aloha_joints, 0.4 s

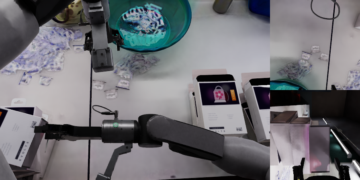R joints 32 10 -71 -96 -55 -16 5, 261 302 223, 5 100 3, 0 -3 100, 69. L joints -118 22 133 -67 -17 -51 -65, 503 159 214, 1 0 -100, -10 99 0, 70. Camera 124 95 803, 38 -3 -92, -5 -100 1
[-2.053, 0.382, 2.315, -1.177, -0.298, -0.898, -1.141, 0.99, 0.557, 0.181, -1.246, -1.672, -0.965, -0.276, 0.087, 0.98]

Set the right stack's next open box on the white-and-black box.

[-2.053, 0.382, 2.315, -1.177, -0.298, -0.898, -1.141, 1.00, 0.546, 0.300, -1.210, -1.806, -0.917, -0.288, 0.122, 1.00]
